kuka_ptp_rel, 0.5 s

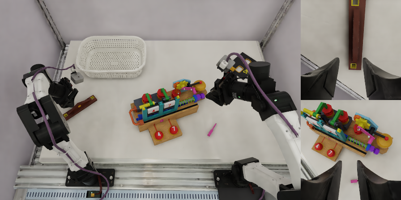R joints 12 58 66 -44 -33 -16, 250 -161 274, 54 68 -50, 75 -65 -8, 29. L joints 29 99 75 -58 27 75, 319 427 84, 33 -35 -88, -74 -67 -2, 44. Camera -182 46 958, 50 1 -86, 1 -100 -1

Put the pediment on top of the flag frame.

R: PTP_REL {A1 0.26, A2 -0.13, A3 -0.20, A4 0.03, A5 0.34, A6 0.30}
L: PTP_REL {A1 -0.10, A2 -0.14, A3 -0.74, A4 0.36, A5 0.14, A6 0.23}
L: GRIP(44.2)
